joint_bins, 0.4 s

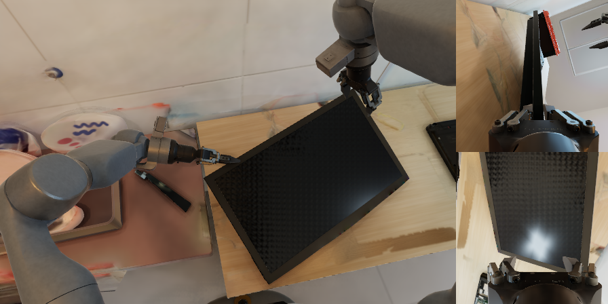R joints -99 -73 42 79 47 5 -72, 516 -360 297, -7 -34 -94, 93 31 -18, 75. L joints 145 71 -58 -62 -137 26 73, 493 -38 146, -23 -94 -24, -35 -15 93, 19. Camera 129 56 927, 45 -9 -89, -19 -98 0

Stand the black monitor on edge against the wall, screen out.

127 129 126 125 128 127 129 184 114 127 125 118 133 125 118 0
